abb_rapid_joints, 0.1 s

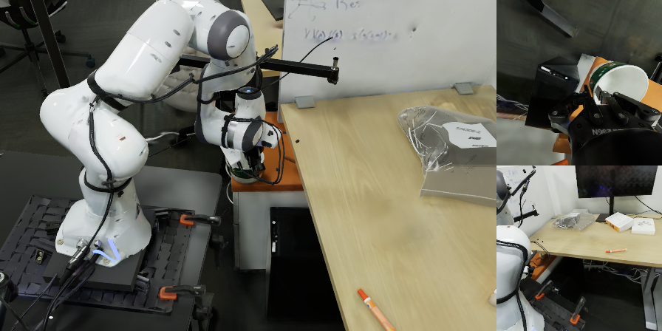R joints 55 57 -1 -119 -19 182 43, 447 -272 -175, 8 -4 -100, 86 50 5, 23. Camera -683 -379 1001, 70 8 -71, 11 -99 0
MoveAbsJ [55.4,57.2,-0.7,-119.0,-19.3,181.8,43.1], vmax, fine, tool0;
g_MoveTo 23.3;

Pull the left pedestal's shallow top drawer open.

MoveAbsJ [55.5,57.1,-0.8,-119.4,-19.3,182.1,43.2], vmax, fine, tool0;
g_MoveTo 22.8;
